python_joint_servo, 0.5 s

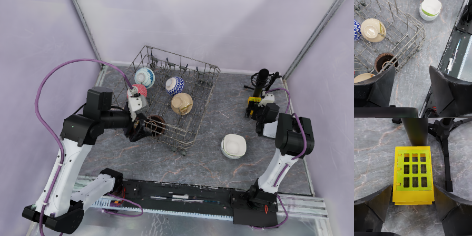R joints -9 115 46 45 -6 -4, 479 -360 19, 91 -2 -41, -3 -100 0, 80. L joints -14 52 73 -63 43 31, 171 157 313, 37 -79 -49, -90 -43 1, 65. Camera -161 27 940, 51 4 -86, 9 -100 1
right.servo_j([-0.164, 2.013, 0.802, 0.778, -0.113, -0.065])
right.gripper.move(0.080)
left.servo_j([-0.240, 0.899, 1.277, -1.098, 0.746, 0.532])
left.gripper.move(0.065)

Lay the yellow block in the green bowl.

right.servo_j([-0.164, 2.009, 0.803, 0.792, -0.111, -0.064])
left.servo_j([-0.237, 0.891, 1.276, -1.093, 0.744, 0.530])
left.gripper.move(0.066)
